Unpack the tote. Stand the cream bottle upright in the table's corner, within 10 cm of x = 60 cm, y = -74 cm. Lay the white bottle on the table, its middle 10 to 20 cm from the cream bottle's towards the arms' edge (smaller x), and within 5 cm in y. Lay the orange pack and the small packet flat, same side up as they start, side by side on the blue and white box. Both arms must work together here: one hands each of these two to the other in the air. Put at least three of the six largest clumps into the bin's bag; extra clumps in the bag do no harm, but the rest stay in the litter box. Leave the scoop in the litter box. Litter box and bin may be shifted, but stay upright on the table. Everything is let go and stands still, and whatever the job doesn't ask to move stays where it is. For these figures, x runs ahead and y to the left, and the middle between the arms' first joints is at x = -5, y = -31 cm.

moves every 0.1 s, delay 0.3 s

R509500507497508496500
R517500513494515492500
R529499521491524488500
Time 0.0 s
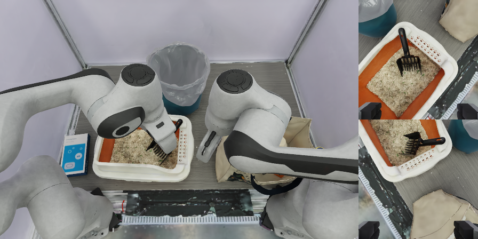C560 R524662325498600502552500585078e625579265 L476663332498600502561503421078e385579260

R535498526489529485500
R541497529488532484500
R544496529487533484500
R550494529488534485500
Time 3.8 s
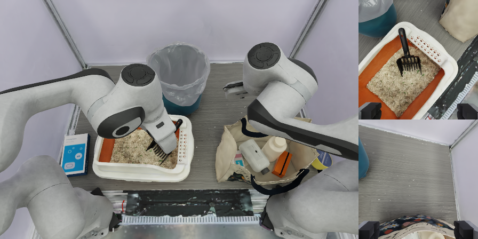C560 R562659369524590537596473503078e611578254 L476663332498600502561503421078e385579260

R498501506522474491500
R499500500517473489500e469507483
R501500495513472487500e472506486
R502501489508471484500
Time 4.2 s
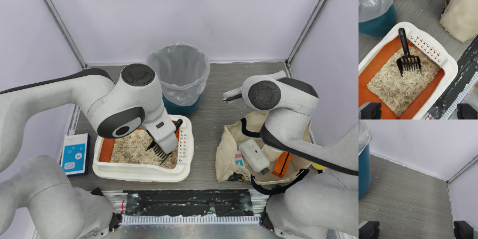C560 R561660376517569570591461516078e602579249 L476663332498600502561503421078e385579260

R502501486505470482500
R503501483503470480500
R505500482502470479500
R506501480500470478500
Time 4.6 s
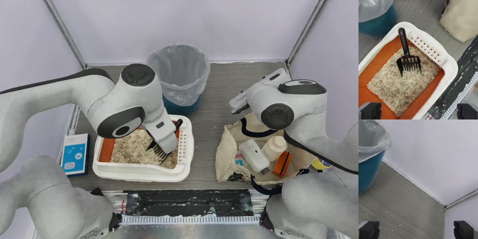C560 R562660377508559580577445533078e595580247 L476663332498600502561503421078e385579260

R507503478498470477500
R506506476497470475500
R507508474496471473500
R509512473495472471500e482507489
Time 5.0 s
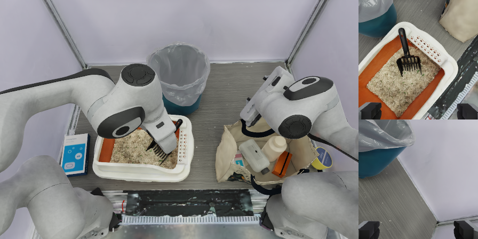C560 R565660373498556583550429550078e595581245 L476663332498600502561503421078e385579260

R511514472494473470500
R511517472493475469500
R511518472492476468500
R511521472491478467500
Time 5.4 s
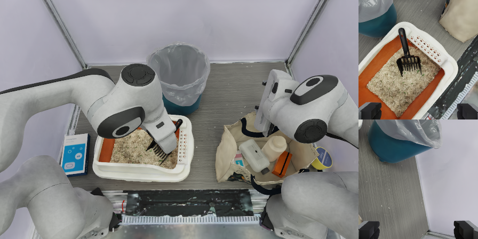C560 R568663367491560579513422561078e594582244 L476663332498600502561503421078e385579260

R512523472490479466500
R514525472489481466500
R515526472488482466500
R516527472486484465500
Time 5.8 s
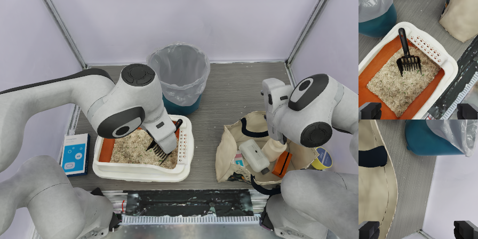C560 R572668361495567574474428564078e585584242 L476663332498600502561503421078e385579260

R517528472485485465500
R518528474485488467500
R519528476485490469500
R519526478486493472500
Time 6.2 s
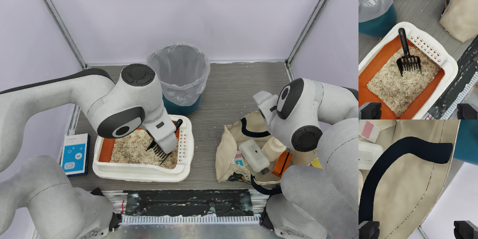C560 R576676355507574566441449563078e573587242 L476663332498600502561503421078e385579260

R519525480487496475500e450528507
R518522482488499479500e454528507
R518521484490501481500
R513514488493502488500
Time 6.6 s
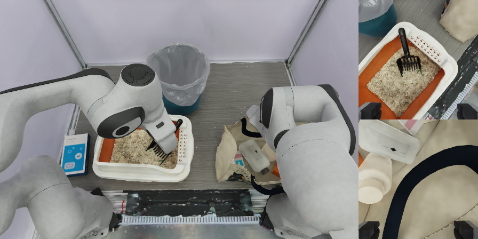C560 R580685349525578558423480560078e558593245 L476663332498600502561503421078e385579260

R508509490495502493500
R505504491496502497500
R503503492497502498500
R502503492497502499500
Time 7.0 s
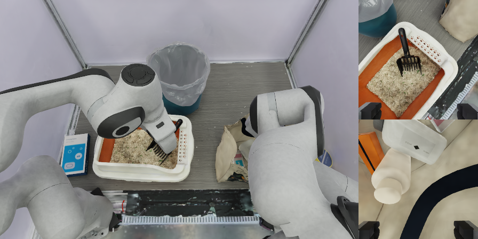C560 R584690347535577554420494560078e550597247 L476663332498600502561503421078e385579260

R502503492497502499500
R503503494498502499500
R503502496
R503502497
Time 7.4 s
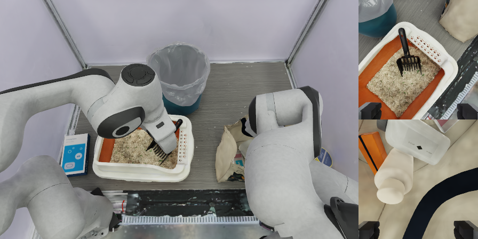C560 R584690346536577553420496560078e548599247 L476663332498600502561503421078e385579260

R502501498
R502501498
R501501499
hold
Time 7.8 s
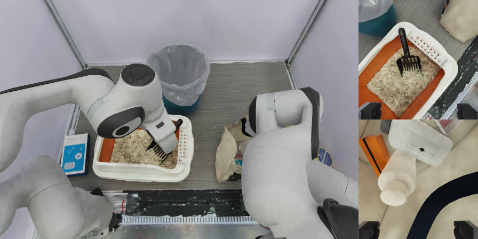C560 R584690345538577551421498561078e547600247 L476663332498600502561503421078e385579260

hold
hold
hold
R503507499500502498500
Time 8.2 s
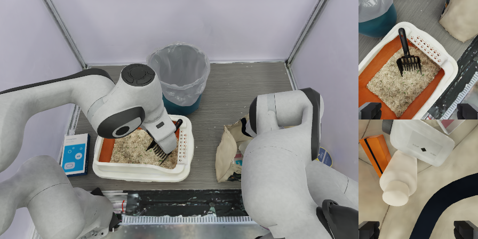C560 R585690345538577551421498562078e546601247 L476663332498600502561503421078e385579260

R508514497501505496500
R513522496502508494500
R518525497504510493500
R521525500507511493500
R522524501509512494500
R520521502510511496500
